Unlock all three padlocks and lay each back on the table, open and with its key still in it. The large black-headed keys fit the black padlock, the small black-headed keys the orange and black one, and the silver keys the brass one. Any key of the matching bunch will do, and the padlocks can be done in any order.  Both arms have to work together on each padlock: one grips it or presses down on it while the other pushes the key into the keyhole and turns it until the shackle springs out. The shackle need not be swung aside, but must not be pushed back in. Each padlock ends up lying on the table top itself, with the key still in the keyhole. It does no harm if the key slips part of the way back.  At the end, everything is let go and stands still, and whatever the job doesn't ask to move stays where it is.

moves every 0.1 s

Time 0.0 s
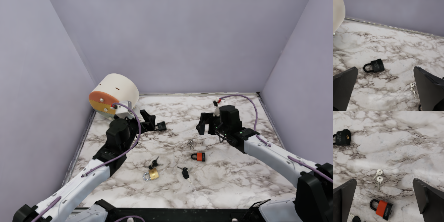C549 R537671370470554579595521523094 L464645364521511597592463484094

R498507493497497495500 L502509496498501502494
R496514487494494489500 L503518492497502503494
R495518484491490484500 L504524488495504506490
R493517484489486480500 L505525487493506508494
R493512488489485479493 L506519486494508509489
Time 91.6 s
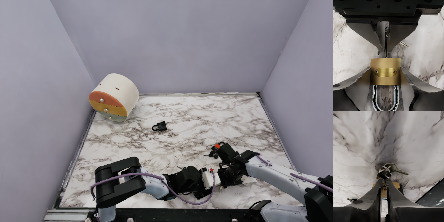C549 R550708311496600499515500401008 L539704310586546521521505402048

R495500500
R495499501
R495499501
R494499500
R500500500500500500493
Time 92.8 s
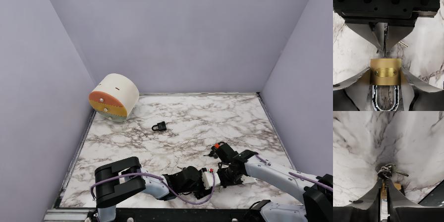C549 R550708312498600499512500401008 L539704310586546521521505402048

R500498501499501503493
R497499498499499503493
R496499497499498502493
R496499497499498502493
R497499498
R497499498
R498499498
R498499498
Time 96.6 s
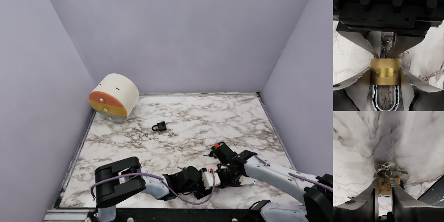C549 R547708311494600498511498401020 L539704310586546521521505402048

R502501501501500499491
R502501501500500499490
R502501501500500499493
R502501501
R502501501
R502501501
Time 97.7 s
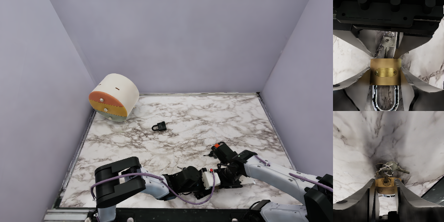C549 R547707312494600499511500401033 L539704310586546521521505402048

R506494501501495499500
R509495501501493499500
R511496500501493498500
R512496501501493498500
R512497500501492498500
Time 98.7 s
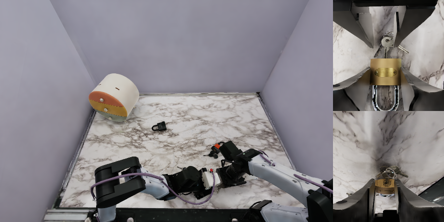C549 R551706313494600501523502403033 L539704310586546521521505402048

R506499499
R505500498
R505500498
R504500499
R503500499
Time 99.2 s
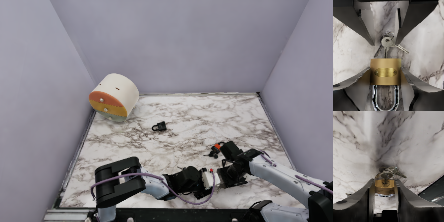C549 R552706312495600501524502403033 L539704310586546521521505402048

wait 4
R498501499
R497502498500499500500
R498505498
R498507498
R498508498
R499509498
R499509497499500500493
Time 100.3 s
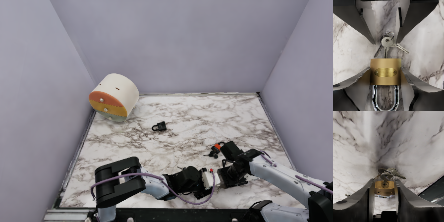C549 R552706312495600501524502403032 L539704310586546521521505402048

R499508497499500500493
R499508497499500499495
R499508497
R499508497
R499506497
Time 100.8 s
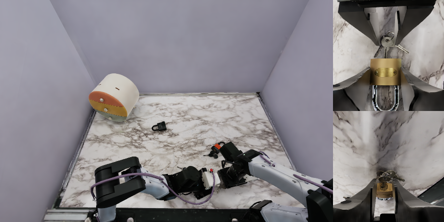C549 R552708312496600500524501403026 L539704310586546521521505402048

R499503499500500500488
R499501501501500501488
R500500501500500500491
R500500500500500500495
R500500500500500500495
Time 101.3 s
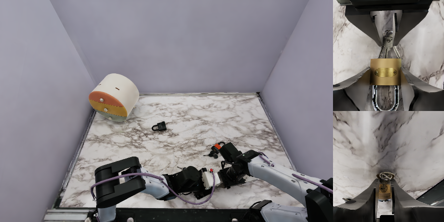C549 R552708312496600500524501403019 L539704310586546521521505402048

hold
R500500500500500500506
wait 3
R499500501500497500500
R499500501501495499500
R498499502502492498500
R497499503503490498500
R500500500500500500500
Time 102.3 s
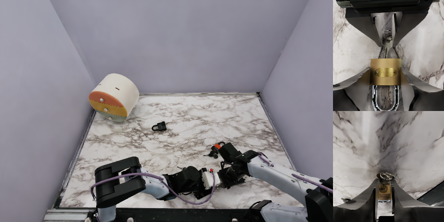C549 R552708312498600501527502404019 L539704310586546521521505402048

R500500500500500500500
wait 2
R499499501500499500500
R499498502
R498497502501497501500
R498497503502496500500
R498497503502496500500
R498497503502496500500
R498497503502496500500
R498497503502496500500
R498497503501497500500
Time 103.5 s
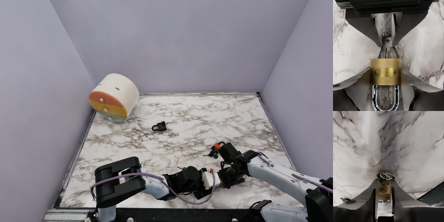C549 R552708312498600502529503404019 L539704310586546521521505402048

R498497503
R498497503
R498497502
R498497502
R498497502
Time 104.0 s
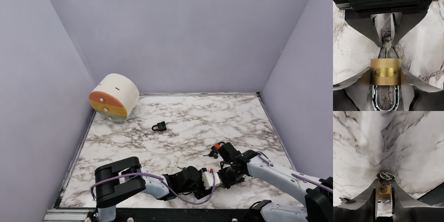C549 R552708312498600503531503405019 L539704310586546521521505402048

R498497502
R498497501
R498498501
R498498501
R498498502
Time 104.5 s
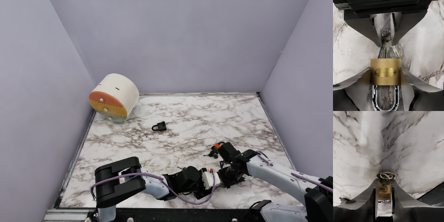C549 R552708312499600502531502405019 L539704310586546521521505402048

R498498501
R498498501
R499499501
R499499502
R499499502
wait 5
R497499501501500501500
R496499501502499501500
R494499501
R492499500503498501500
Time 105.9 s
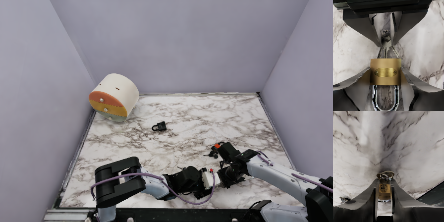C549 R552708312499600503531503405019 L539704311586546521521505402048

R490499500503498502500
R488500500502498502500
R486500499502498504500
R484500499502498505500
R500500500500500500500
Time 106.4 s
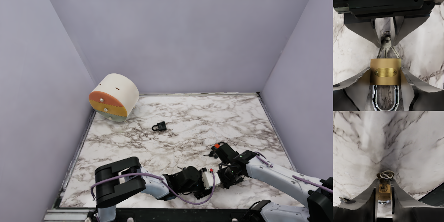C549 R552707312502600506532505405019 L539704311586546521521505402048

hold
hold
hold
R499500499500499501514
R499500499500499500509
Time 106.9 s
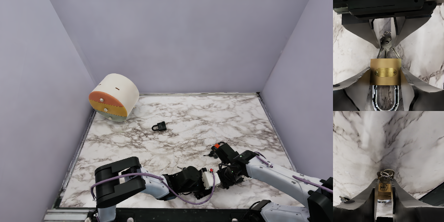C549 R551707313500600506532505405026 L539704311586546521521505402048

R500500499500499500506
R504503498
R506505496499500497500
R506505496499500497500
R506505496499500497500
R503504496494503498500
R500503495490505499500
R497503494487507500500
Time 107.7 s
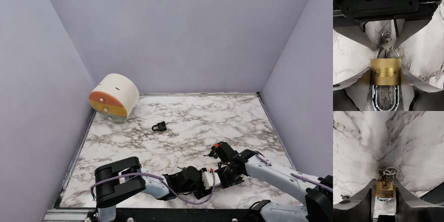C549 R550707313500600504531504405028 L539704311586546521521505402048

R493500495486509502500
R492499494488508503494
R493499494489507503494
R495499494492505502500
R497498496495504501500
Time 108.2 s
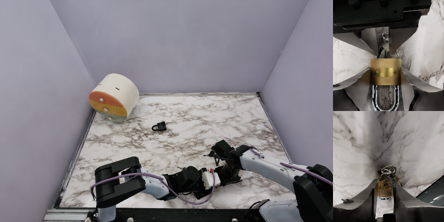C549 R548708312498600493525493403022 L539704311586546521521505402048

R498497496496503501500
R499497496497503500500
R499497496497502500500
R499498497497502500500
R499499498
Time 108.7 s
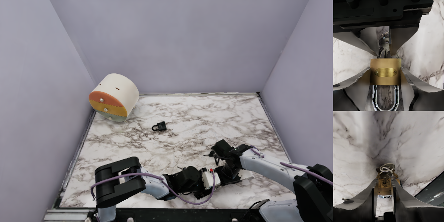C549 R548708312497600491522492403022 L539704311586546521521505402048

hold
hold
hold
hold
hold
R500501500500500500495
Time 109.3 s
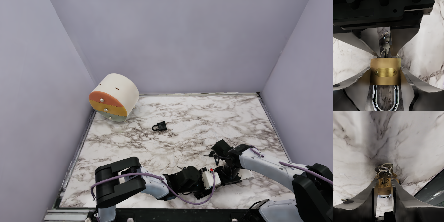C549 R548708311497599489522490403022 L539704311586546521521505402048

R500503501501500500495
R500504501
R500505501
R500506501
R500506501
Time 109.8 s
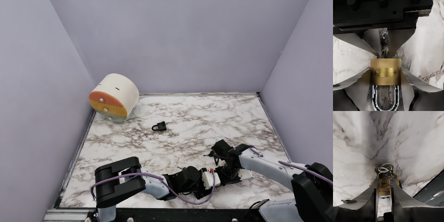C549 R548708311497599489522490403018 L539704311586546521521505402048

R500506500
R501507500
R501508499
R501508499
R501508498
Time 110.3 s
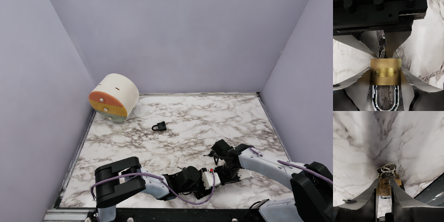C549 R547708312497599490522491403018 L539704311586546521521505402048

R502507497
R502507497
R502507496
R502507496
R502505497
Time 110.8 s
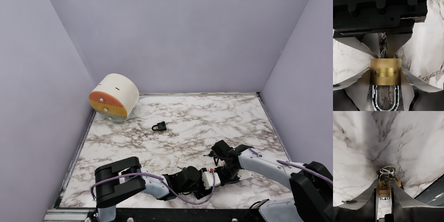C549 R547709312496599490522491403018 L539704311586546521521505402048

R500500500
hold
hold
hold
R501500500500500500507
R502500500500500500507
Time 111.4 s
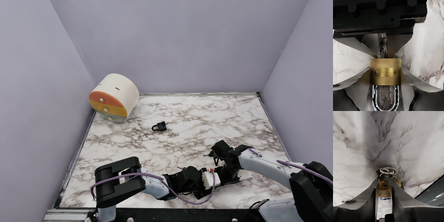C549 R547709312496599490521491403021 L539704311586546521521505402048

R502500501500500500514
R503500501500500500509
R503500501500499500516
R503500500500499500510
R503499500500499500515
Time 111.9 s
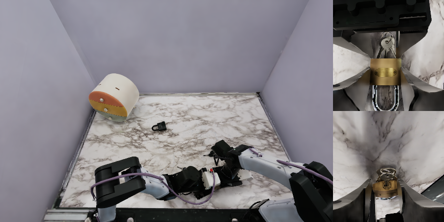C549 R547709312496599490521491403043 L539704311586546521521505402048

R503499500500499500508
R503499500500499500506
R503499499
R502499499
R502499499
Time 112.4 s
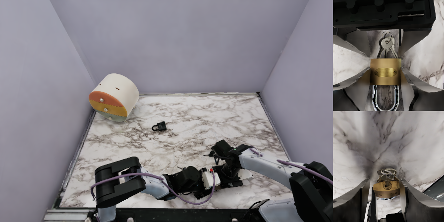C549 R548709312496599490520491403050 L539704311586546521521505402048

R502499499
R502499499
R501500498
hold
hold
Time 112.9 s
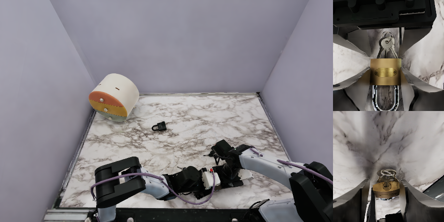C549 R548709312496599490521491403050 L539704311586546521521505402048

hold
hold
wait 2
R500497499 L499499500
R499494499500499500500 L499498500
R503493500503500500494 L499498500
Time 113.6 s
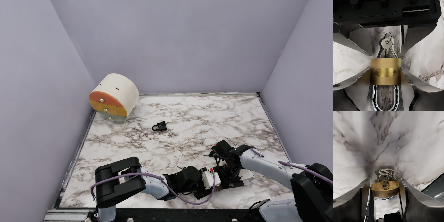C549 R548709311496599489521490403050 L539704311586546521521505402048

R506493502505500500494 L500497499
R507494503506501500495 L500497499
R509498501505500500491 L499497500
R510501501505501499492 L499496500
R509502501505500499494 L499496500
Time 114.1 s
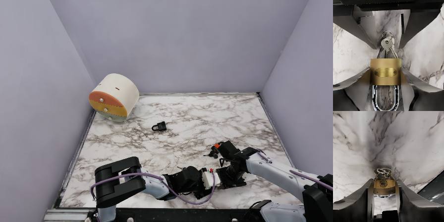C549 R551707311495600495521496402036 L539704311586546521521505402048

R505503503505500500500 L500496499
R502503505504500500500 L499495500
R500503506 L499495500
R498502508 L499495500
R498501508 L500495500
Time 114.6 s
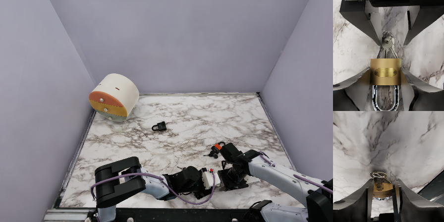C549 R553707310496600496520497402036 L539704311586546521521505402048

R498502507 L500494500
R498501506 L500494500
R499501504 L500494500
R499501502 L500495500
L500494500
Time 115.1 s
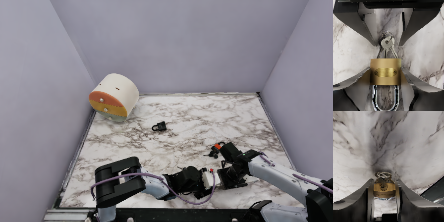C549 R552708311496600499521500402036 L540704311586546521521505402048

L500494499
L500495500
L500494500
L500494500
L500493500
L500491500
L500490500
L501489500501500498490
